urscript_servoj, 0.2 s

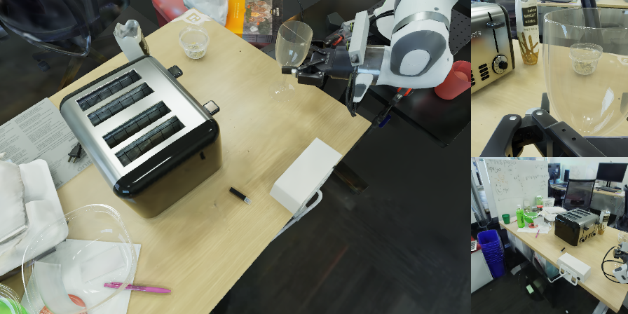R joints 74 47 -42 -154 -85 134 7, 370 -117 124, 49 -85 -20, -86 -50 0, 74. Camera 831 204 632, -30 -34 -89, -75 66 1
servoj([1.2904, 0.8178, -0.7363, -2.6896, -1.4916, 2.3315, 0.1277])
rq_move(40)

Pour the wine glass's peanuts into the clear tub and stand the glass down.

servoj([1.2927, 0.8068, -0.7401, -2.6952, -1.4941, 2.3278, 0.1248])
rq_move(0)
